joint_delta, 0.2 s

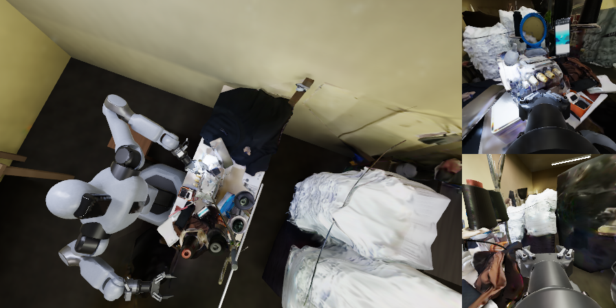R joints -98 62 72 134 41 -36 -28, 413 -331 242, 92 26 -29, 26 -97 -2, 90. L joints 133 -51 -65 -134 -37 8 19, 305 257 115, 76 -44 -48, -50 -86 0, 0. Camera 532 215 1549, -7 17 -98, 94 35 0

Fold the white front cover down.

L496500504503501500500500
